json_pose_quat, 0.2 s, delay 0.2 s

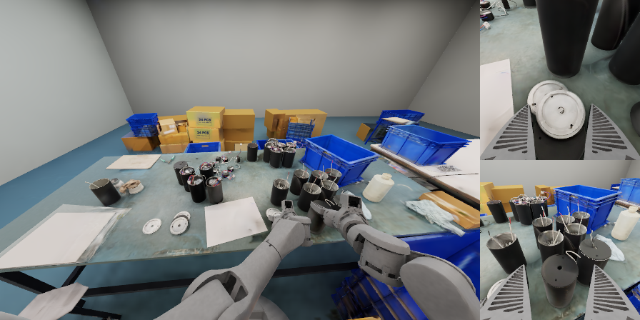R 450 -368 217, 78 -27 -56, -32 -95 0, 118. L 529 -202 27, 64 -7 -76, -10 -99 0, 106. Base. Camera 56 24 733, 84 -1 -55, -1 -100 -1
{"right": {"position": [0.450, -0.368, 0.217], "rotation": [0.078, 0.872, -0.144, 0.461], "gripper": 0.118}, "left": {"position": [0.529, -0.202, 0.027], "rotation": [0.019, 0.938, -0.048, 0.342], "gripper": 0.106}, "base": [0.000, 0.000, 0.000]}

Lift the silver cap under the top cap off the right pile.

{"right": {"gripper": 0.120}, "left": {"position": [0.527, -0.205, 0.023], "rotation": [0.021, 0.938, -0.050, 0.342]}}
